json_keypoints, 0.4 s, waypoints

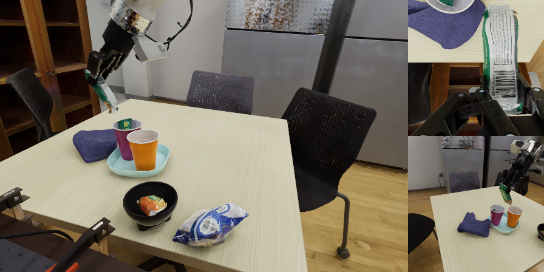R 506 128 276, -8 58 -81, -99 -12 1, 38. Camera -2 -345 421, 86 28 -43, 33 -94 5
{"arm": {"points": [515.3, 57.4, 372.4, 534.7, 131.0, 275.1, 476.8, 124.2, 275.9]}}

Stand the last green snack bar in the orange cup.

{"arm": {"points": [536.2, -29.7, 369.4, 528.0, 62.3, 292.2, 508.4, 58.5, 292.3]}}
